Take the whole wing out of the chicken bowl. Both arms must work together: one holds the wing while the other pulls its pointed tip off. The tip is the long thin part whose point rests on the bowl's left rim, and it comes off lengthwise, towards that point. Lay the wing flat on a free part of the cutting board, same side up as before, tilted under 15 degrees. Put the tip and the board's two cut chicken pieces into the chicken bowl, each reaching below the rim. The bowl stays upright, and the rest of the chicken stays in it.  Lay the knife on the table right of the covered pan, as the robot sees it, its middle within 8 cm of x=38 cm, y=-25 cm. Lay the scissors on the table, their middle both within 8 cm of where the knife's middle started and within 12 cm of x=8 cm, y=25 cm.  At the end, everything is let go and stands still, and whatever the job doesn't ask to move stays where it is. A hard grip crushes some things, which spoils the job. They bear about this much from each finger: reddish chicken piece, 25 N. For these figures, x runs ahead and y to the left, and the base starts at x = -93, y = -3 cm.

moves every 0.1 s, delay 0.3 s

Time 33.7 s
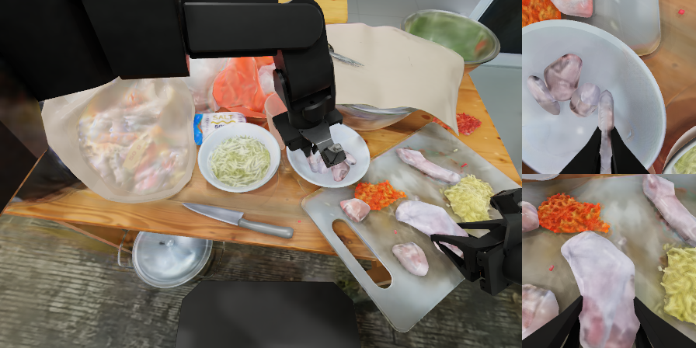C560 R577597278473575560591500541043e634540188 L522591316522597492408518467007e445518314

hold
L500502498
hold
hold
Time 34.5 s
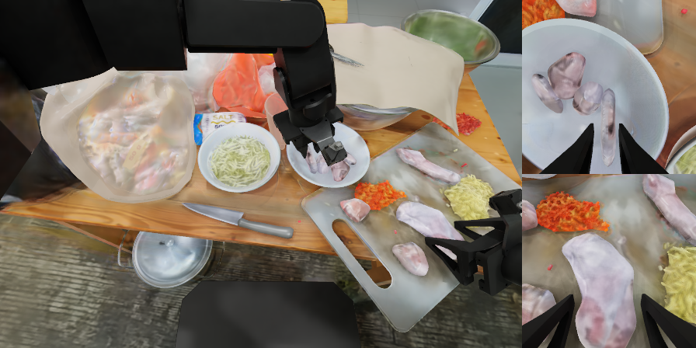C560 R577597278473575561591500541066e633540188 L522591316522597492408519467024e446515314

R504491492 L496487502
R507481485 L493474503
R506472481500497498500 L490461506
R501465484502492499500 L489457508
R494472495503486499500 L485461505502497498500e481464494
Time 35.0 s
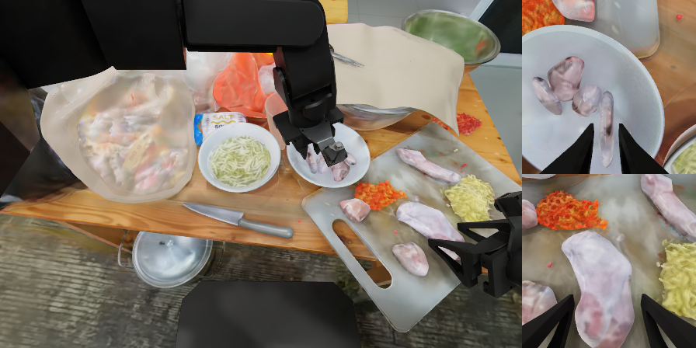C560 R579596276473575560592501540066e633537186 L522589315522597491407518467024e445513314

R491481505503482497500e509485513 L480467501502496498500e475466491
R487486513502480497500e514492528 L468478498503496499500
R491489518504481497500 L465486493502494498500
R490492517503480497496 L462491491501493498500
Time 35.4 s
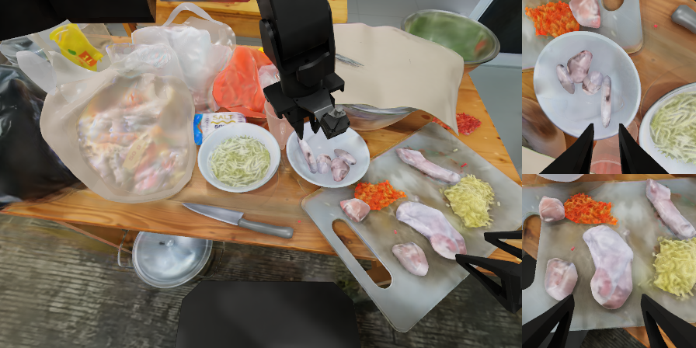C560 R578587269466575556586501551066e633525180 L517574316524597492408520465024e439502312

R491494516502481497500 L464492490501494498500
R490493517503480497500 L465491489501494497500
R489494516502481497500 L464492489502494497500
R488496514501481497500 L464492489502493497500
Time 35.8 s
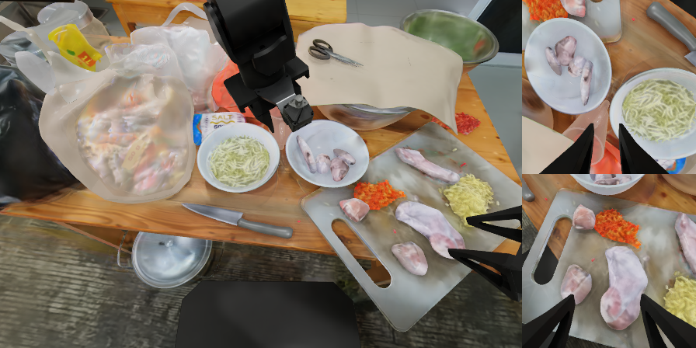C560 R573583273452575547568498573063e639521193 L504569315527596498413523457024e424496307

R488496512501480497500 L465492489501494497500
R489496512501480496495 L465492489501494497500
R489496513502480496495 L466491491502493497500
R489497512502480496500 L466489491502493496500
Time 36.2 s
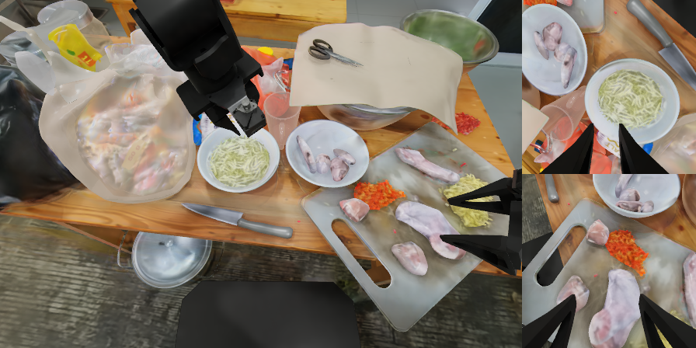C560 R568580279442574535546494588062e643512212 L490566311531595503419528449024e407495299

R490497512501480496500 L467489490502493496500e462507465
R490498511501480496500 L467489492502493496500e463508463
R490499513502480495500e478467557 L469490490501493495500
R484505512502483496500e474474558 L467492490502493496500
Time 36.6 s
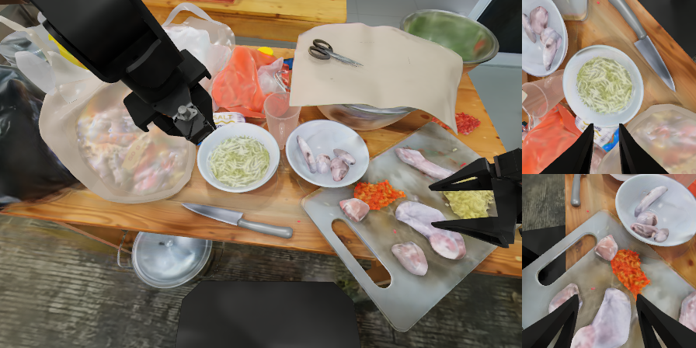C560 R562578283436574520520491597057e642500233 L475564308533594508425532442024e392496288

R481513509501484496500 L466491491503493497500
R480520501498490497500 L467491491502492497500
R481520502500496498500 L467491493502492496500
R488512499 L466490494503493496500
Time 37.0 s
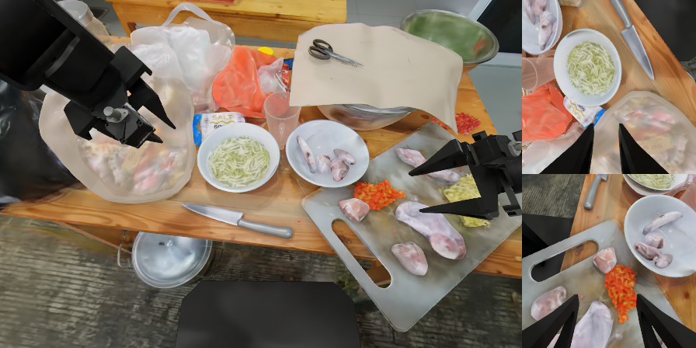C560 R557578288435576506495488599057e635489253 L462561304537592513433536435024e378498272

R494504496 L465490493503492497500
R496499500 L466490492503492497500
R496499500 L466490493503492497500
R496499500 L466490494503492497500
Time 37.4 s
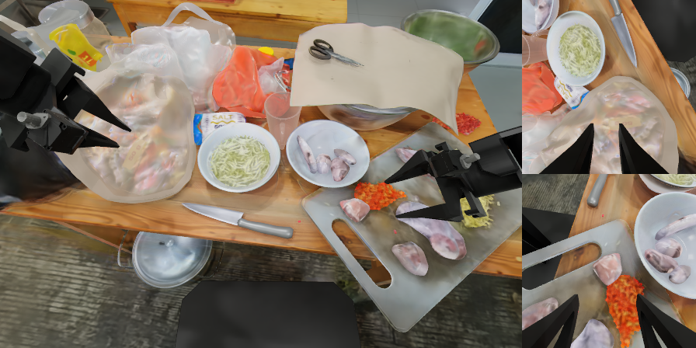C560 R552584288436577503491489599057e630490266 L448559301540590518442540430024e369500254

R496499500 L466490494503492497500
R497499500 L480492497502495498500
R498500499e495495505 L481492499503495498500
Re495495505 L481491499503496498500
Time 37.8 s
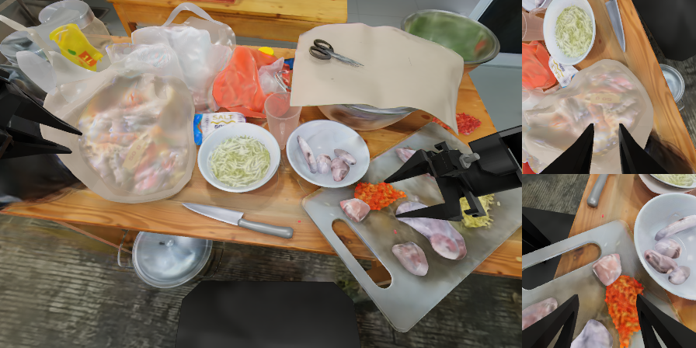C560 R552584289436577503491488599057e629490266 L434557297541588524450544425024e364502236

R501501497 L477491498502494498500
L484492501502495499500
L487493503502496499500
L486493503502496498500
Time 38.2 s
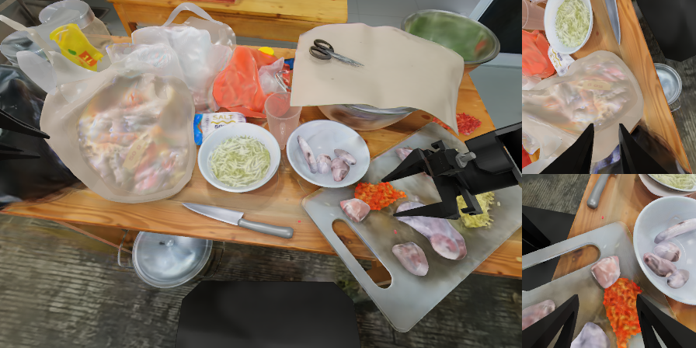C560 R551584289436577502489488599057e628489268 L427555294542587527455546423024e363503226

L485493503503495499500
L486493503502496499500
L488493503502497499500
L488493504502496499500
